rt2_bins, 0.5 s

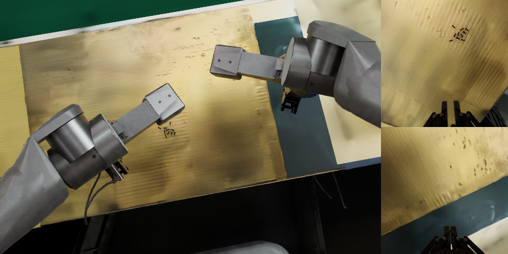R 495 -221 33, 10 -6 -99, 90 -43 12, 2. L 436 108 40, 7 0 -100, -90 -44 -6, 10. Camera 298 -6 968, 17 -3 -98, -19 -98 0

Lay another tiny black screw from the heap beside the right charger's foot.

0 130 69 120 115 131 173 255 156 55 114 116 135 210 218
